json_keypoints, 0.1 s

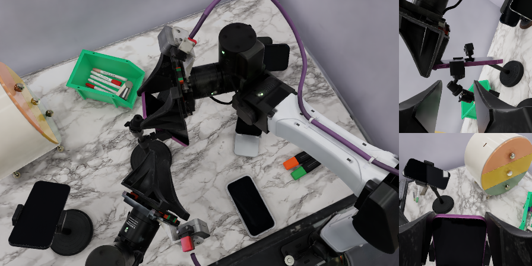R 386 -31 314, 22 97 -5, 96 -22 -18, 71. L 285 -15 273, 60 -79 10, -33 -35 -88, 43. Camera 121 -16 853, 30 -15 -94, -41 -91 1
{"right": {"points": [359.4, -147.5, 319.4, 341.9, -20.4, 321.9, 429.2, -40.7, 305.5]}, "left": {"points": [212.8, 80.2, 261.1, 274.3, -26.3, 244.9, 295.1, -4.0, 300.2]}}

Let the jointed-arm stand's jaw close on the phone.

{"right": {"points": [360.4, -148.4, 310.7, 335.1, -18.9, 313.6, 439.4, -44.7, 290.2]}, "left": {"points": [212.8, 80.2, 261.1, 274.3, -26.5, 244.7, 295.2, -3.9, 300.5]}}
